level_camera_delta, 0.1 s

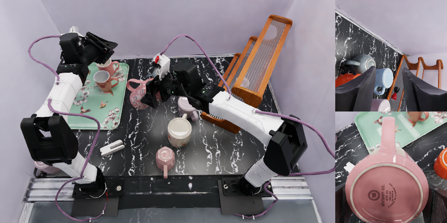R -72 595 434, -86 35 38, 47 23 85, 86. L -237 550 631, 29 26 92, 51 -86 8, 39. Camera 852, -1 86 51, 100 1 0

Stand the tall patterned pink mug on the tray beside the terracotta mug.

R524427484515496532459 L563476442507526461501
